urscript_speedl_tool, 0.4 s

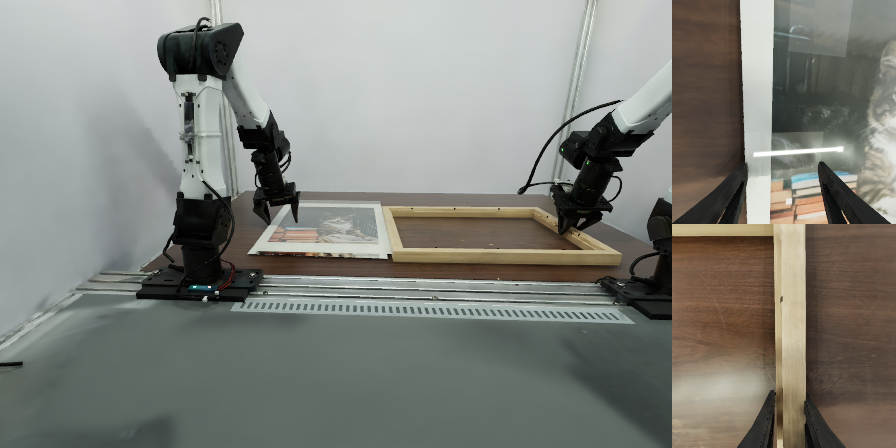R 556 279 807, 4 93 37, 100 -2 -6, 26. L -141 283 897, 16 95 25, 99 -16 -3, 70. Camera 303, 0 31 95, 100 0 0

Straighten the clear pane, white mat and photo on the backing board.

speedl(in_tool([0.000, 0.000, 0.000, -0.02, 0.00, 0.00]), a=5) # right
rq_move(223) # right
speedl(in_tool([0.000, 0.000, 0.000, 0.00, 0.00, 0.01]), a=5) # left
rq_move(68) # left
